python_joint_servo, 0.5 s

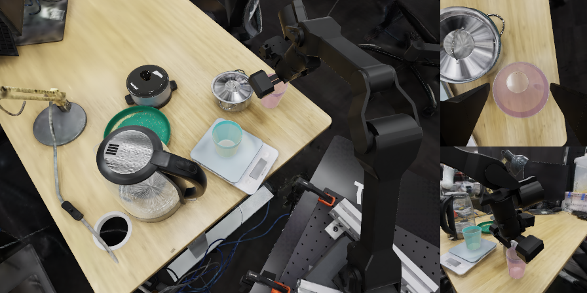R joints -27 130 109 -51 -6 -18, 467 -215 83, 32 -5 -94, -14 -99 0, 86. Camera 169 228 698, 35 -29 -89, -64 -77 0
arm.servo_j([-0.467, 2.272, 1.909, -0.890, -0.106, -0.314])
arm.gripper.move(0.086)

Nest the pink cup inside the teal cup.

arm.servo_j([-0.467, 2.274, 1.892, -0.872, -0.105, -0.314])
arm.gripper.move(0.072)
